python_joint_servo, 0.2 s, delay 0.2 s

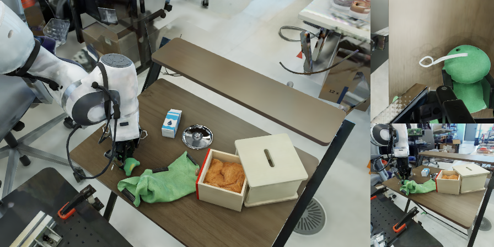R joints 52 38 -31 -125 34 145 70, 482 154 19, -14 -3 -99, 96 24 -14, 32. Camera 224 -341 805, 47 46 -76, 70 -72 0
arm.servo_j([0.899, 0.655, -0.547, -2.174, 0.595, 2.531, 1.225])
arm.gripper.move(0.032)

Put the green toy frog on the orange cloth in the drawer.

arm.servo_j([0.993, 0.525, -0.685, -2.146, 0.435, 2.346, 1.307])
arm.gripper.move(0.000)
